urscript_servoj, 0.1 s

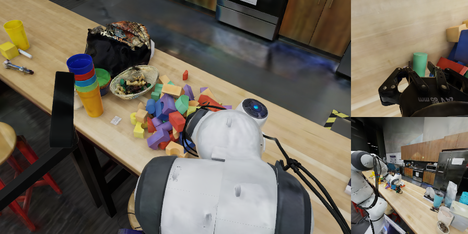R joints 2 -17 9 -159 25 149 19, 397 94 20, 11 20 -97, 47 85 23, 54. Camera -187 -7 873, 61 29 -74, 42 -91 0
servoj([0.0396, -0.3049, 0.1576, -2.7799, 0.4404, 2.5982, 0.3329])
rq_move(97)

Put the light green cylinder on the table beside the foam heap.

servoj([0.0379, -0.3034, 0.1560, -2.7750, 0.4400, 2.5931, 0.3197])
rq_move(211)
